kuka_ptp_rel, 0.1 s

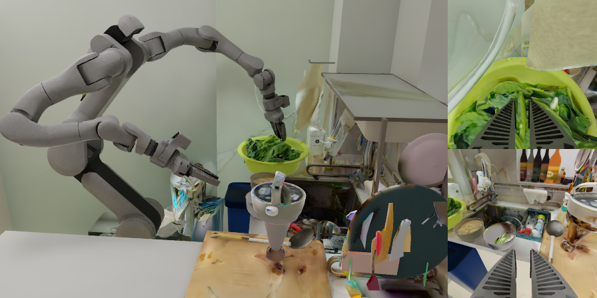R joints -115 -25 18 -161 28 -38 -3, 357 -205 210, 82 22 -53, 26 -97 0, 29. L joints -59 54 140 -80 -162 16 46, 613 454 156, 28 23 -93, 63 -78 0, 25. Camera 519 -1485 796, -10 93 -34, 99 10 0

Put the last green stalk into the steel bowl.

R: GRIP(30.1)
L: PTP_REL {A1 0.22, A2 -0.12, A3 -0.04, A4 0.20, A5 0.01, A6 -0.01, A7 -0.13}
L: GRIP(27.4)
